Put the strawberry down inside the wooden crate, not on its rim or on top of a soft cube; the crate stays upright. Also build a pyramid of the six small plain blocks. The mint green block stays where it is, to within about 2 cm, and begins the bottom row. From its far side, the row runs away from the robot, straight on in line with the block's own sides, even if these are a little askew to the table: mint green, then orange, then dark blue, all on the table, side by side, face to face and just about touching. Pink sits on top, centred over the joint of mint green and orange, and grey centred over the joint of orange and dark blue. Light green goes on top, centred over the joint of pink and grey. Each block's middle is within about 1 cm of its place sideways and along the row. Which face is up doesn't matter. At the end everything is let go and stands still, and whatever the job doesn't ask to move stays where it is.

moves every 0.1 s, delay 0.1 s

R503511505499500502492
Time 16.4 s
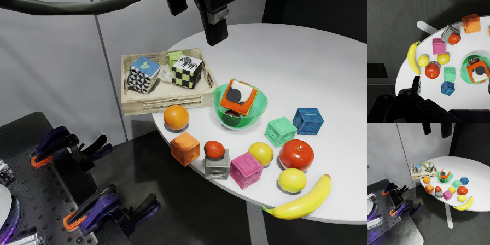C544 R503529321526596511457502590084e376443280

R507523510499499503492
R511531516498499504494
R512530516498499504500
R510528515498499504500
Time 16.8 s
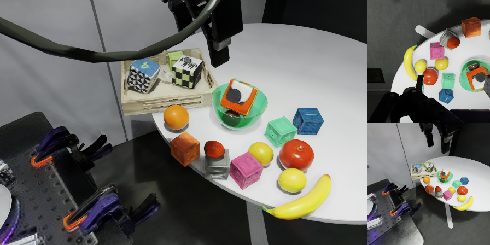C544 R506542327520598508455502589075e387439285

R510529515499499504500
R510530514499499504500
R511530514499499504500
R510530513498499504500
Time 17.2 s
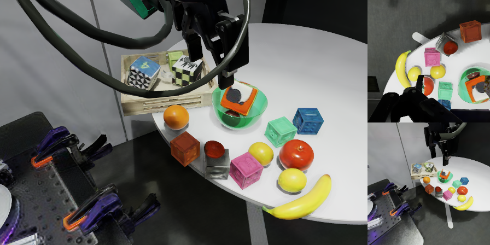C544 R509553332514599506454501589075e400436291

R509531513498499504500
R509531512498498504500
R509532512499498504500
R508532511499499504500
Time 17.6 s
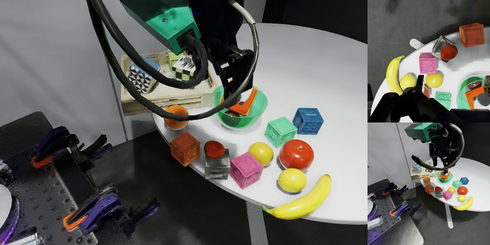C544 R513568337507600503452501587075e416437302

R508532510499499504500
R506531508498499504500
R505527506499499503500
R504520505499499502500
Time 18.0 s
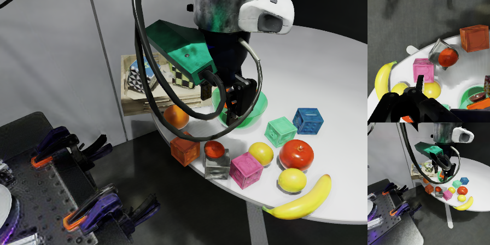C544 R515580340502600500450501587075e426439309

R503515503
R502513502500500501500
R501513502500500501500
R501511502
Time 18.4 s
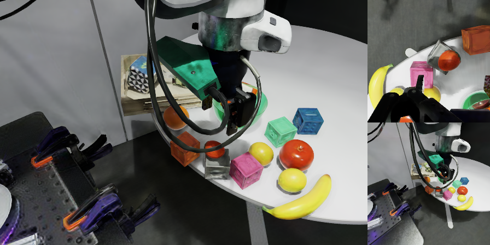C544 R515586340500600500450500587075e432442313

R502507502
R501506501
R501506501
R501508501
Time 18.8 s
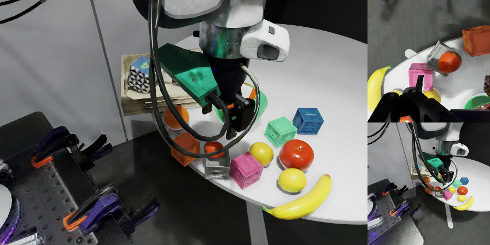C544 R515588341500600500450500587075e434443315

R501508501
R501506501
R501502501
hold
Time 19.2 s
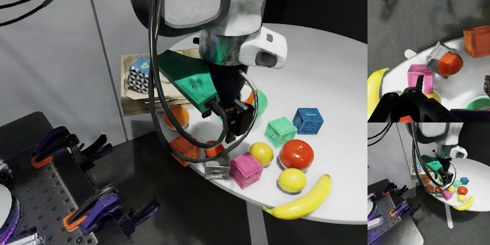C544 R515590341501600500450500587075e436444316

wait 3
R499511502500499501500
R498522504
R499529504
R500525503
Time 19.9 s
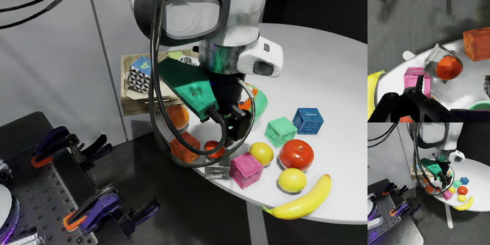C544 R514599342499600499449500586075e440446319

R501513501
R501510501
R501511500
R500514500
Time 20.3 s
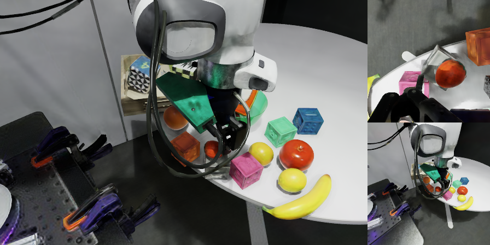C544 R514604342499600500449500586075e444450322

R501511500
R501507501
R501506501
R501507500
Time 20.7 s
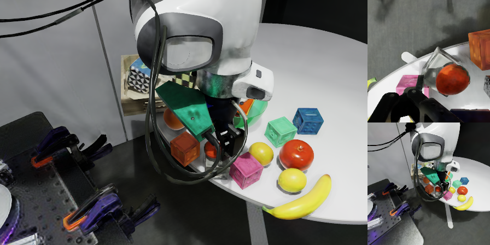C544 R514607342499600500449500586075e447452323

R501508500
R501505500
R501503501500500500460
R500501501500500500460
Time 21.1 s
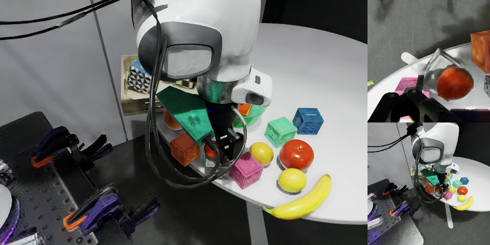C544 R515609342500600500449500586073e448453324

R500501500500500500460
R500501500500500500460
R500500500500500500460
R500500500500500500460
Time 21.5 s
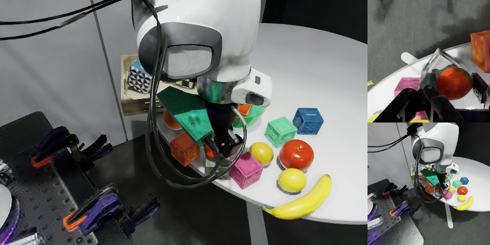C544 R515609342499600500449500586046e448453324

R500500500500500500460
R500487500500500500460
R500473500
R497462507500495500490
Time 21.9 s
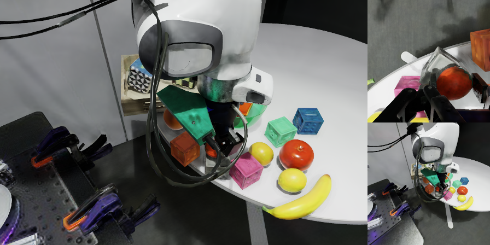C544 R515605343500600500449500586046e445451322

R493463514500490500490
R490477523499487500490
R489486527499485500490
R489493530499485500490
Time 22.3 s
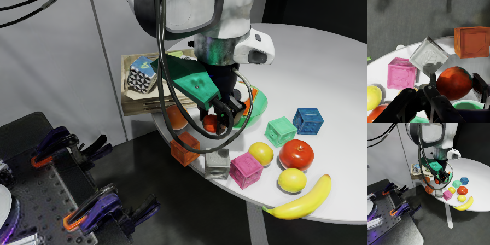C544 R511594353500600500432500573046e437445320

R490494531500485500490
R491496530500485501490
R491498531500485500490
R491500531499485500490
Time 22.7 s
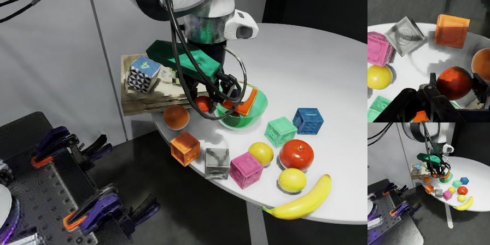C544 R507592367500600500417500555046e436446323

R490501531499484500490
R491500531500484500490
R492499531500485500490
R491500531499485500490
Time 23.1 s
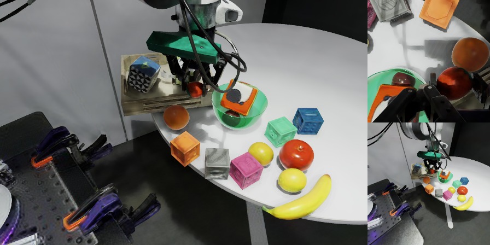C544 R504592379500600500407500537046e436447327

R490501532499485500490
R491501532500485500490
R492501531500485500490
R492501529499486500490
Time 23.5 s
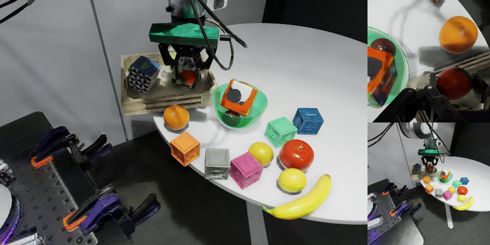C544 R499593395500600500401500511046e437450331

R493501525499488500490
R495501518499491500490
R497501513500493500490
R497502512500493500490
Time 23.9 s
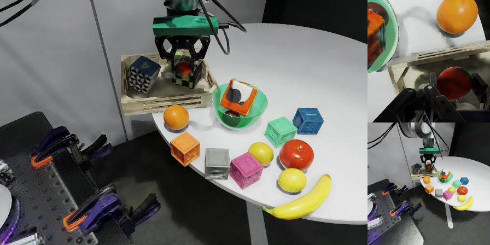C544 R496593402500600500400500499046e438452334

R497502511500494500490
R499502508499496500490
R499501505499497500490
R499501505
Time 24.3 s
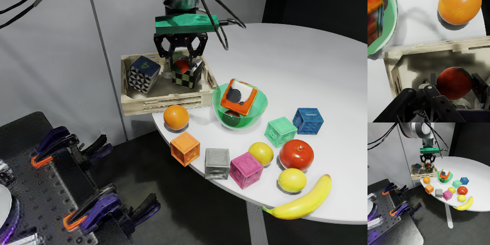C544 R495594406499600500400499492046e439453336

R499503505
R499504505
R499504505500499499490
R500502503
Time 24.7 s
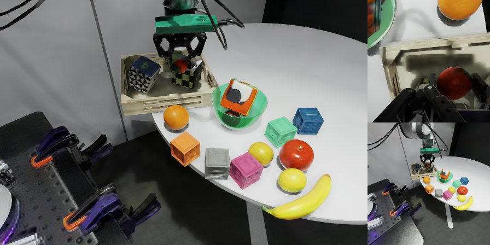C544 R494595408499600500400499491046e439454337

hold
hold
hold
hold
R499512500
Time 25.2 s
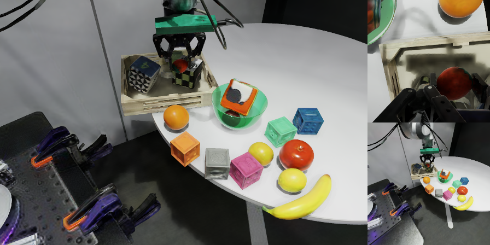C544 R495595408500600500400500491046e440455338

R498525501
R498534501
R500532501500499500490
R501526501
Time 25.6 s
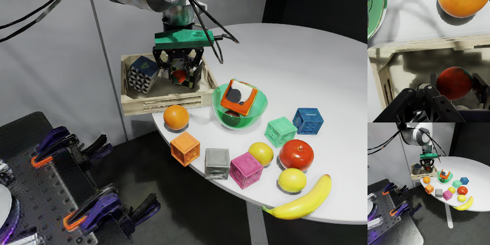C544 R493607408499600500400499490046e443460342

R501523501
R501517501
R501513501
R501510501
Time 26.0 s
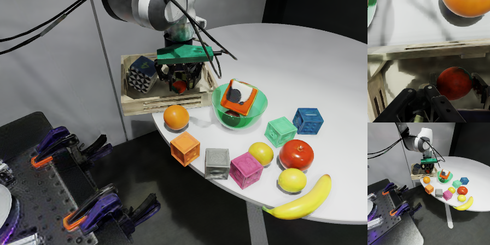C544 R494615408499600500401499490046e447465345

R501511500
R501509500
R501507501
R500506501
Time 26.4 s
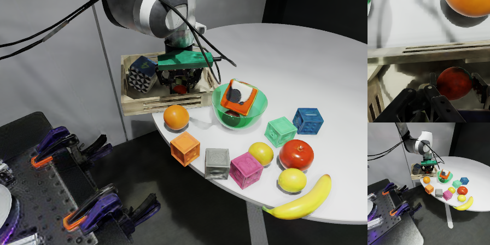C544 R494619408499600500401499490046e448468347

R500508501
R501507500
R501504500
R501502500
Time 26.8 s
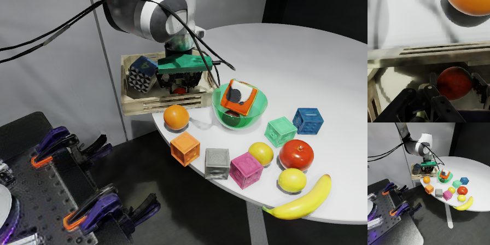C544 R494621408499600500401499490046e449469348

R500501501500499499516
R500502501500499499516
R500501500500500500516
R501501499499500500511
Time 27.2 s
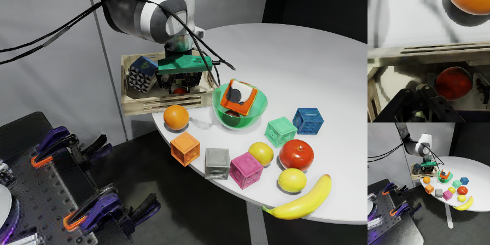C544 R494622408500600500401500489060e449469348

hold
hold
hold
hold
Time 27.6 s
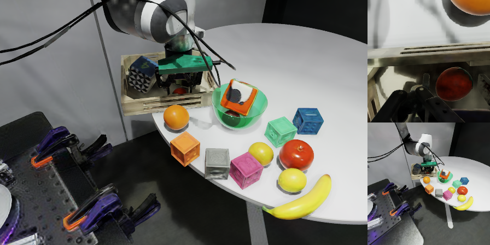C544 R494622408500600499401500489062e448469348

hold
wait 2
R500487500
R500473500
R499455499
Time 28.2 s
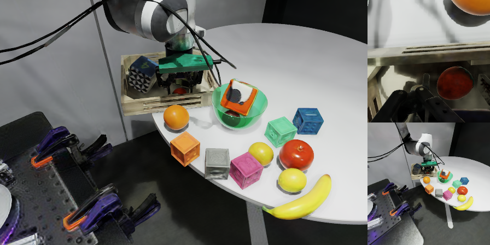C544 R495615409500600499401500489062e446465345

R497450498
R502449497502501501514
R508451495503501501514
R518463491503501501511
